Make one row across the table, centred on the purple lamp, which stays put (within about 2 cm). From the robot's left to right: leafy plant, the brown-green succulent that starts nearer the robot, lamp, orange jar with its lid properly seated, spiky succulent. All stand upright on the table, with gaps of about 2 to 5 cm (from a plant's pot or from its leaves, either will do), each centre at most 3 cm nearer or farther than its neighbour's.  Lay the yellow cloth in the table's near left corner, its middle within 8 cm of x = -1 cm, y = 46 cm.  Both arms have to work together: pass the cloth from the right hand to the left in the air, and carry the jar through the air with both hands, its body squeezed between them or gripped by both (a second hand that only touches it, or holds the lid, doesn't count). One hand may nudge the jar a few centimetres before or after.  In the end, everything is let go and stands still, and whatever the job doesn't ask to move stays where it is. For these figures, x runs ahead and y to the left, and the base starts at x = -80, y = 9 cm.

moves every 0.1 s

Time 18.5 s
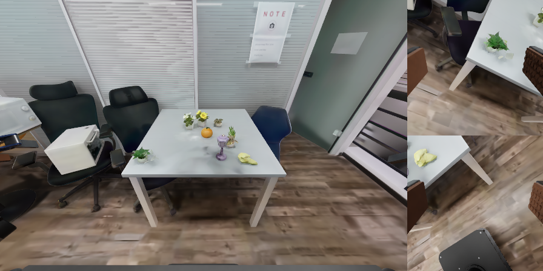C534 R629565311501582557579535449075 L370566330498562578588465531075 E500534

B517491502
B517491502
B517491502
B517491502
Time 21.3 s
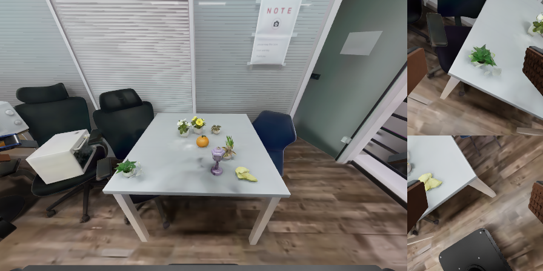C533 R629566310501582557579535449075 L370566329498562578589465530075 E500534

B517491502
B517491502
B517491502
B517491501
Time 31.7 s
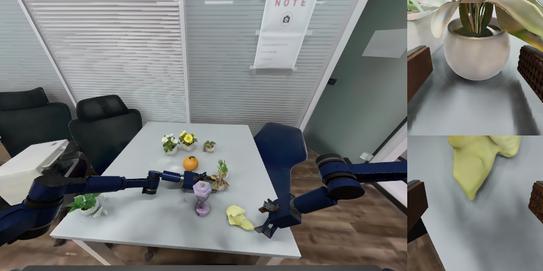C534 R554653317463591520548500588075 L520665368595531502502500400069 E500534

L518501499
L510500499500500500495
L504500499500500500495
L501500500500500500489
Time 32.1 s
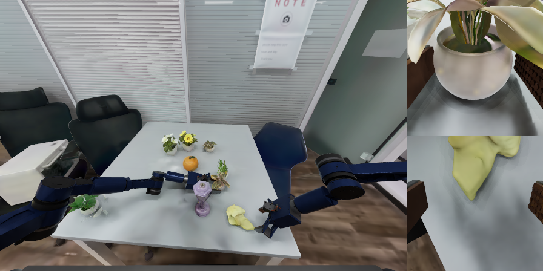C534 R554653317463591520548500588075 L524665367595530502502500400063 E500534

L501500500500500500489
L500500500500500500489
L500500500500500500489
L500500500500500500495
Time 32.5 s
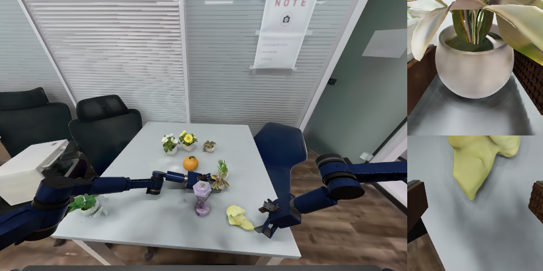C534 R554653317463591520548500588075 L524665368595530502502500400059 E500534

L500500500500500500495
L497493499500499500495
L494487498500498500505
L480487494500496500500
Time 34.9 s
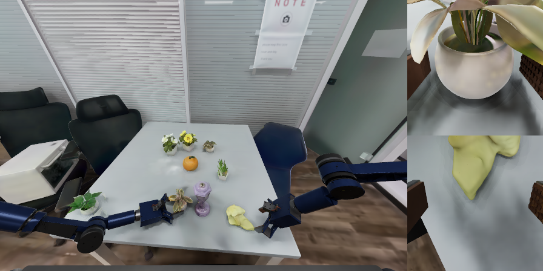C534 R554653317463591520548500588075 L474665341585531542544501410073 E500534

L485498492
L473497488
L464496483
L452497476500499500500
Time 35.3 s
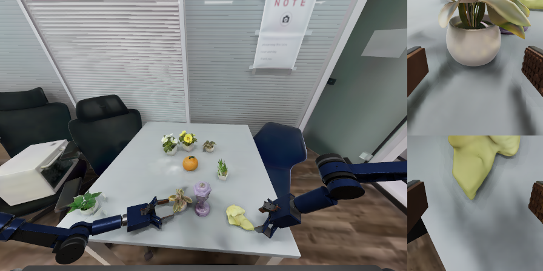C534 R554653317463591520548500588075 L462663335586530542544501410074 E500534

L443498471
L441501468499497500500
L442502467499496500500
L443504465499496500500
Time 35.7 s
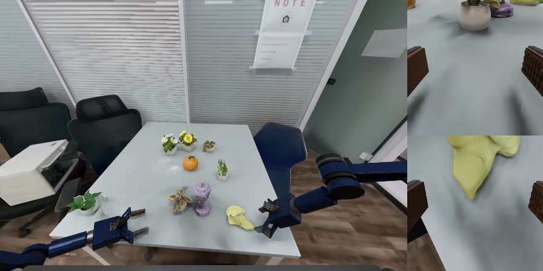C534 R554653317463591520548500588075 L438662322584528546548500412074 E500534

L443505465500496499500
L443505466499496500500
L442505467499496500500
L440504472499497500500
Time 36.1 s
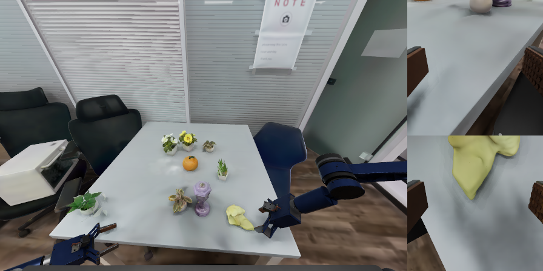C534 R554653317463591520548500588075 L412663308581527552554499416074 E500534

L439504476498497501500
L437502485499497501500
L436502492
L437502504499499502500
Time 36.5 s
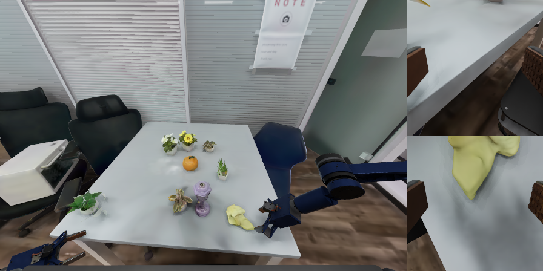C534 R554653317463591520548500588075 L385664304579528554557498418074 E500534

L438501514
L442499525
L446499533501500502500
L454499539
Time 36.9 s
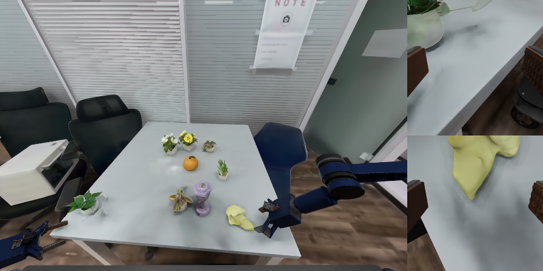C534 R554653317463591520548500588075 L359664315578530555558499418074 E500534

L460498543500501502500
L476499536
L490500527501501501500
L505501519
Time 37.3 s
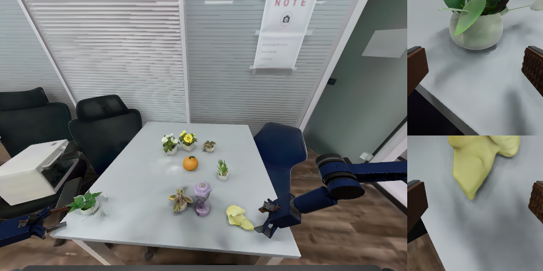C534 R554653317463591520548500588075 L350664329578531554557500418074 E500534

L516502514
L511500507
L503499501
hold
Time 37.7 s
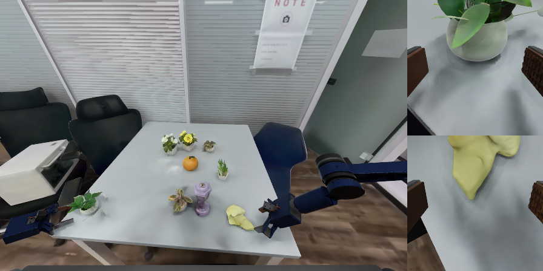C534 R554653317463591520548500588075 L355664332578530554557500418074 E500534

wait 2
L509502505
L518504511
L519503512
L517502511
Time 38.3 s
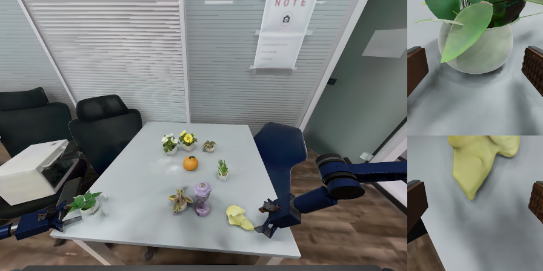C534 R554653317463591520548500588075 L361666336578531554557500418074 E500534

L515501510
L514501509
L508500506500500500495
L503499502500500499495
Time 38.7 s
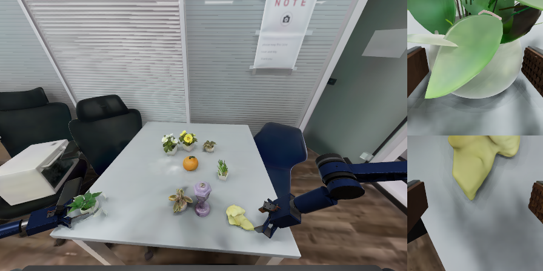C534 R554653317463591520548500588075 L365666339578531554557500418072 E500534

L501500500500500500489
L501500500500500500489
L500499500500501500489
L500500500500500500495
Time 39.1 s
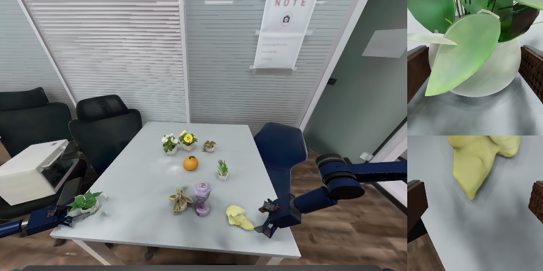C534 R554653317463591520548500588075 L365666339579531554556500417068 E500534

L500500500500500500495
L500500500500500500495
L500500500500500500505
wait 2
L505493501
L511487501500502500500
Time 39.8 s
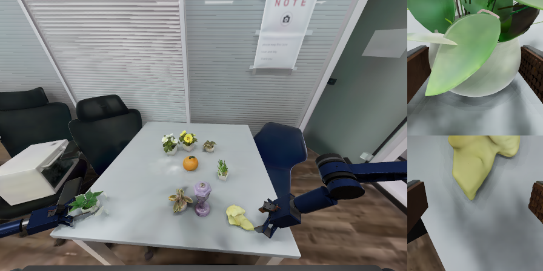C534 R554653317463591520548500588075 L367664339579531553556500417068 E500534

L530487503500505500500
L548490505500507500500
L559491506501509500500
L564492507501509500500
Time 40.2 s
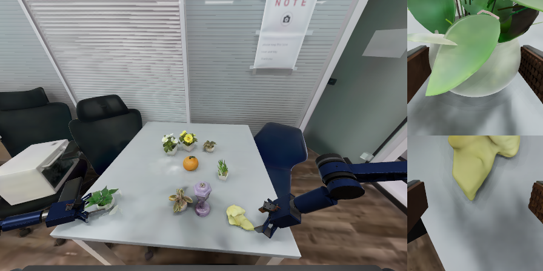C534 R554653317463591520548500588075 L389661341584531544546500411068 E500534

L566494506500509499500
L566496506500509499500
L566499505501508500500
L567501504501507500500
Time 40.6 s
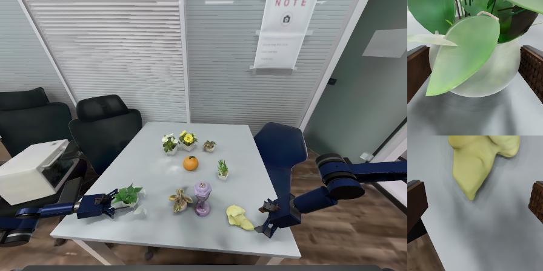C534 R554653317463591520548500588075 L417661343589532533535500406068 E500534

L568503503500507499500
L568504503500507499500
L556505502500506499500
L545506501500505499500
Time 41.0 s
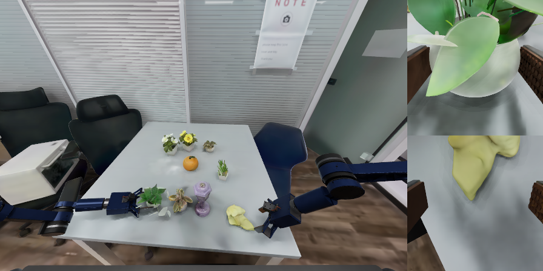C534 R554653317463591520548500588075 L443663344592531525526500403068 E500534

L525509501
L509510501
L502506500
hold
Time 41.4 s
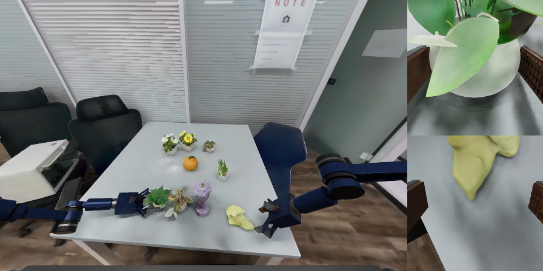C534 R554653317463591520548500588075 L448666345592530523524500403068 E500534

hold
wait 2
L499500500500500500514
L498500500500500500508
L490499498500500500506
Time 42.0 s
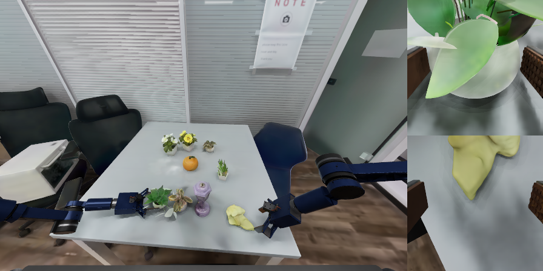C534 R554653317463591520548500588075 L447665345592530523524500403073 E500534

L482498495
L467497493
L456495491500500501500
L454487508503502512500
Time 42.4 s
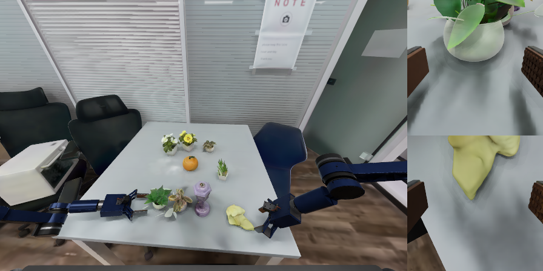C534 R554653317463591520548500588075 L433663342592533522523501403074 E500534

L455479524505504522500
L471469543509502527500
L486464557513500531500
L506458557517496524500
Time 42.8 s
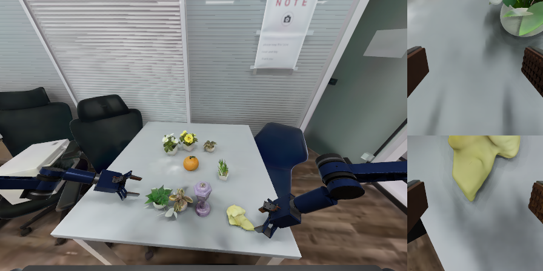C534 R554653317463591520548500588075 L422652361571565529518523404074 E500534

L523456555521494518500
L534461536519494511500
L542464522520495505500
L541474505517496500500
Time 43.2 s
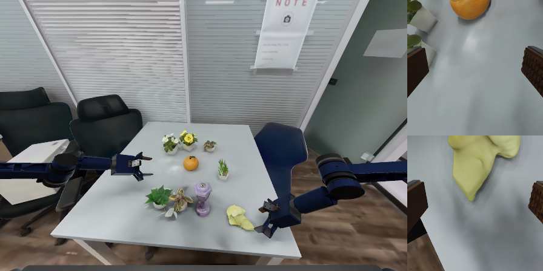C534 R554653317463591520548500588075 L436636376556562555523553418074 E500534

L527486495510499497500
L530486491511500494500
L541481483517502489500
L549481471518505485500
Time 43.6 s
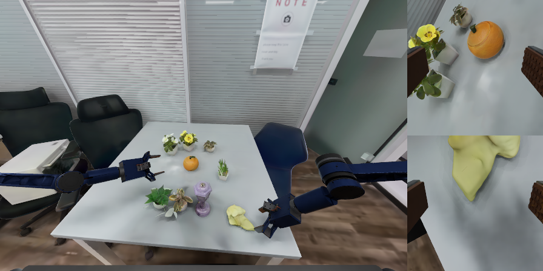C534 R554653317463591520548500588075 L452627371563539567531566432074 E500534

L544485467516506484500
L538489465514507483500
L525495473510506487500
L515499480506503491500
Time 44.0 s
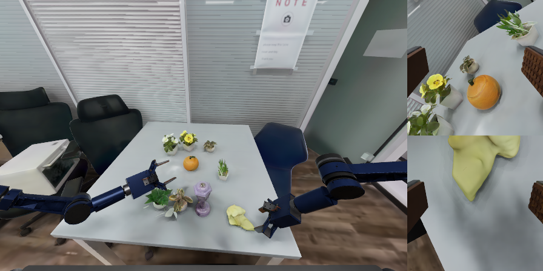C534 R554653317463591520548500588075 L466622359574511566541571443074 E500534

L507500490503501496500
L502502497
hold
hold
R496507500
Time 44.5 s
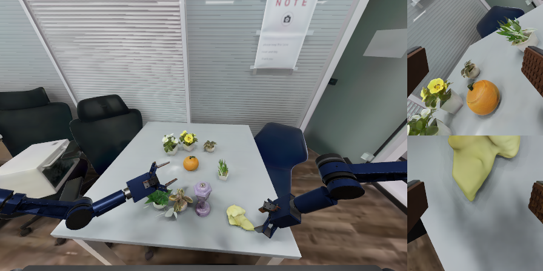C534 R553653317463591520548500587075 L467622357575508566542571443074 E500534

R493514500500502500500
R488524500
R485532502500501500500
R487528502
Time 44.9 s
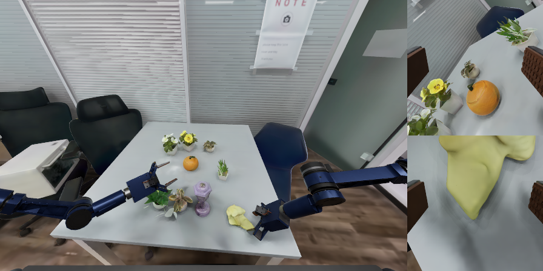C534 R549664319464590522551500586075 L467622357575508566542571443074 E500534

R490521502
R493516502
R494512501
R498503500500500500486
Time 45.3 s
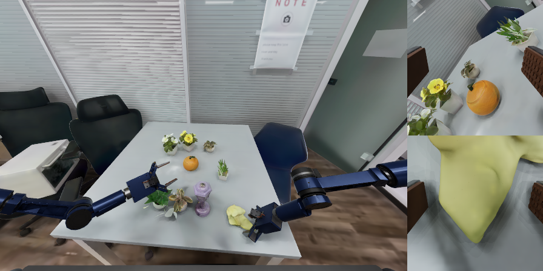C534 R546670320464591522551500586073 L467622357575508566542571443074 E500534

R502496498500500500486
R503495499500500500476
R502495500500500500485
R501496500500500500477
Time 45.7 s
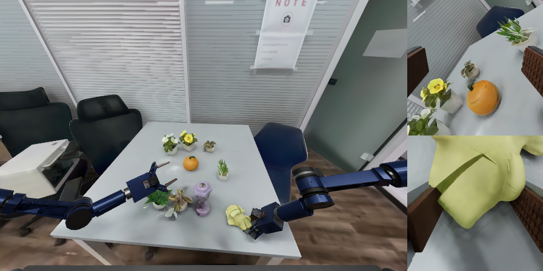C534 R547668319464591522551500586049 L467622357575508566542571443074 E500534

R501497500500500500481
R501499500500500500470
R500500500500500500478
R500500499500500500478
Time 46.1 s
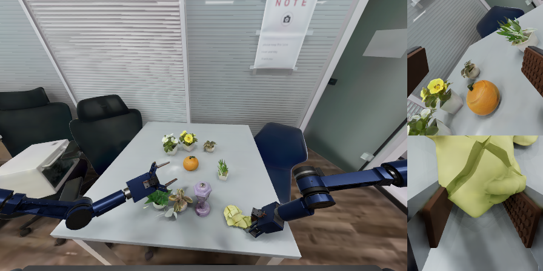C534 R547668319464591521551500586039 L467622357575508566542571443074 E500534

R500500500500500500478
hold
hold
hold
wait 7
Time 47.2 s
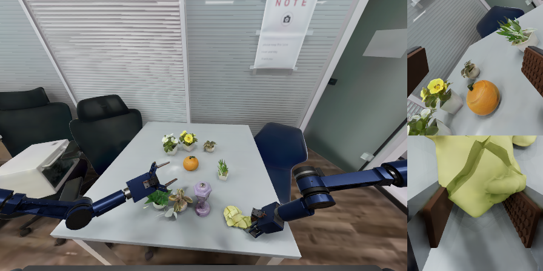C534 R547668319464591521551500586038 L467622357575508566542571443074 E500534

R500491499
R500482499
R500470501
R500460501
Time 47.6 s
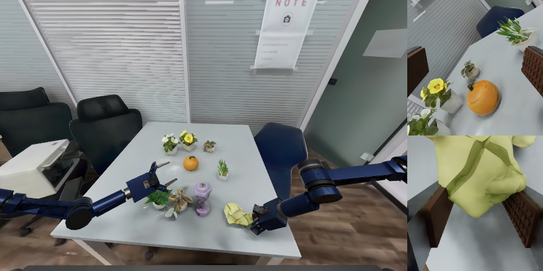C534 R547658318464591521551501586038 L467622357575508566542571443074 E500534

R495454514501503501490
R490451526502505503490
R485452535503506504490
R482454542503508504490
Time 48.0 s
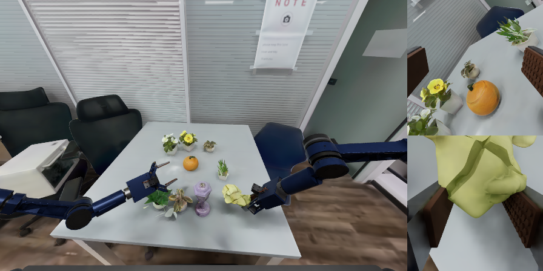C534 R542638330462589526558501582038 L467622357575508566542571443074 E500534

R479456543503508504490
R477458543503507503490
R472461542503505503490
R468463541503504503490
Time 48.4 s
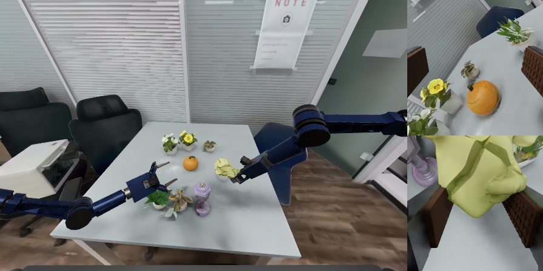C534 R532621349461586534566501575039 L467622357575508566542571443074 E500534

R462471538503504503490
R455477535503503503490
R448488529
R443498524502500501490
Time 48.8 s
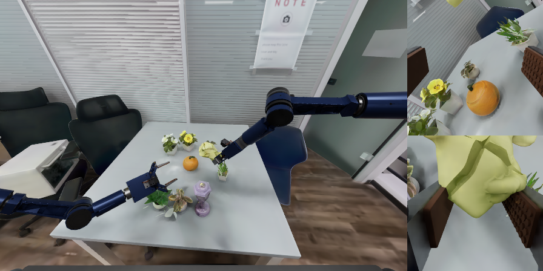C534 R512613364459583538569501572038 L467622357575508566542571443074 E500534

R445505518
R449510514
R462509509
R474507505501499500490
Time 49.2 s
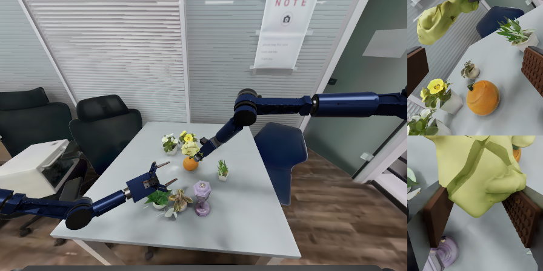C534 R493615370459582539569500572038 L467622357575508566542571443074 E500534

R487503502
R497501499
hold
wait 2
L499497504505501502500
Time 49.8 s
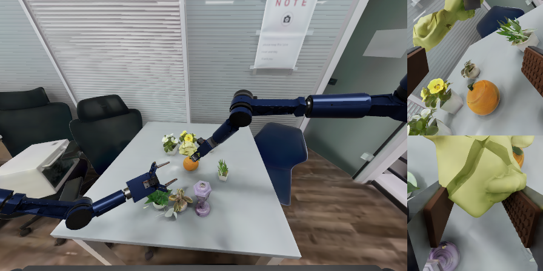C534 R491616370459582539569500573038 L467622357575508566542572444074 E500534

L498494509511501503500
L497490517520500505500
L498485523528500507500
L503483528528499507500
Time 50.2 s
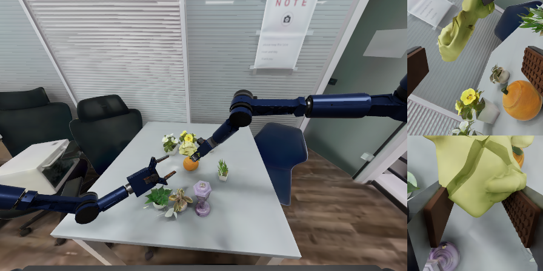C534 R491616370459582539569500573038 L465617366575492566534590472074 E500534

L508483532527497507500
L520486531516498504500
L531491529504500501500
L528492523
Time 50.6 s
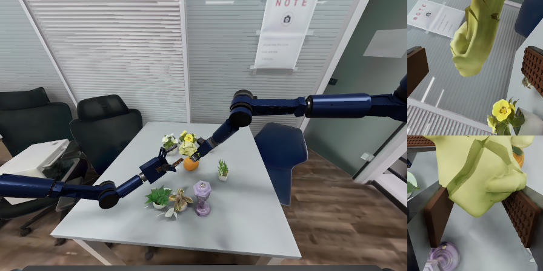C534 R491616370459582539569500573038 L474612379574483565529595491074 E500534

L522493518
L518494514
L515495512
L507498506500500500487
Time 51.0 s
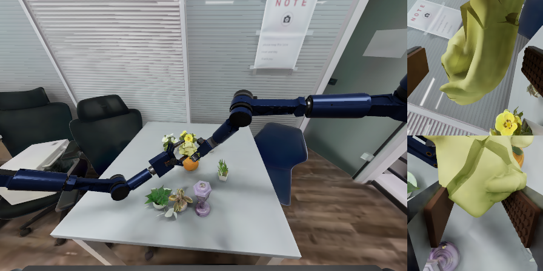C534 R491616370459582539569500573038 L481610385574483565529595492072 E500534

L501499500500500500487
L498500498500500500475
L497501498500500500485
L498501498500500500477
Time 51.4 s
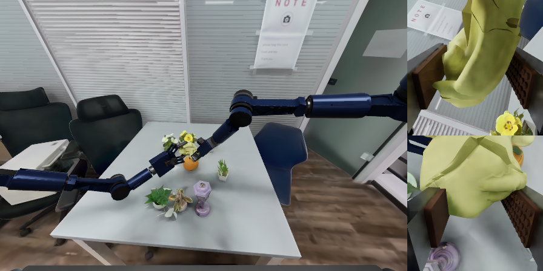C534 R491616370459582540569500572038 L481609385574483565529595492043 E500534

L498500499500500500485
L499500499500500500476
L499500499500500500482
L499500499500500500472
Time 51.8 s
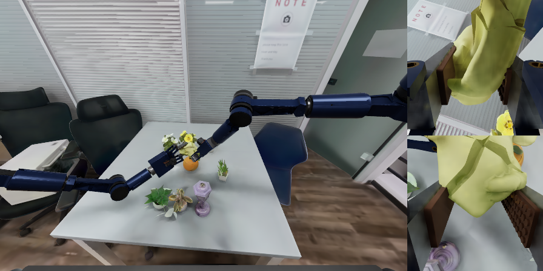C534 R491616370459582539569500572038 L480609384574482565530595492027 E500534

L500500499500500500474
L500501500500500500474
L500501500500500500474
hold
